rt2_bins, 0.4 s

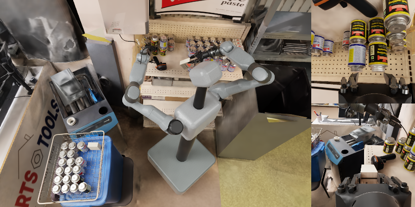R 346 -268 200, 60 56 -57, 71 -70 6, 39. L 662 -171 214, 48 -80 -37, 85 52 -1, 63. Camera -381 694 1503, 39 -33 -86, -65 -76 0

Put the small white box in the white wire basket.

0 128 128 128 128 128 128 255 91 153 126 124 129 95 72
